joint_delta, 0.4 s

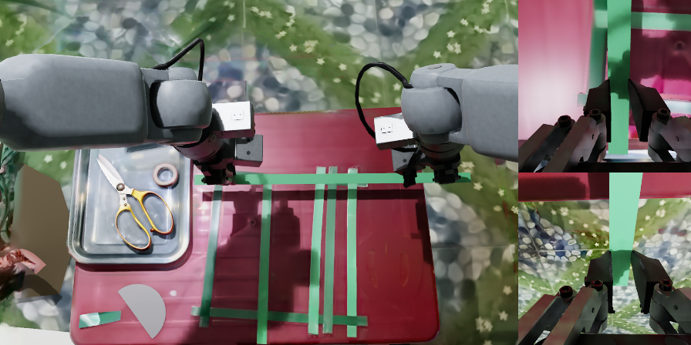R joints 33 52 -112 86 31 -41 -41, 450 -352 45, 0 -32 -95, 100 -2 0, 18. L joints -33 -75 107 -85 -69 26 21, 454 18 49, 0 -22 -98, -100 1 -1, 18. Camera 96 -20 1033, 35 -1 -94, -2 -100 0

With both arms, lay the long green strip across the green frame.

R545541391558652499629497 L506500510475516493486496
